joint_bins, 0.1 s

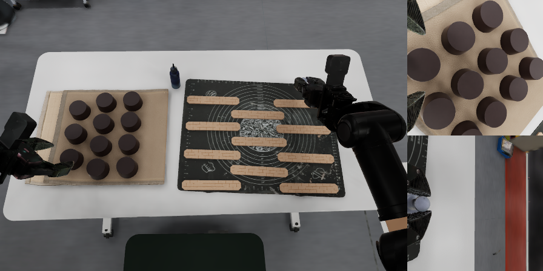R joints -31 -37 24 -75 -50 37 -10, 664 -357 77, 79 2 -61, 2 -100 -1, 21. L joints -51 85 -75 -107 62 31 -15, 414 381 68, 39 -31 -87, -63 -78 0, 79. Camera 152 -1 854, 38 -3 -93, -2 -100 2

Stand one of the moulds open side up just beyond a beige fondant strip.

128 127 127 125 127 130 127 28 128 127 128 129 128 127 128 217
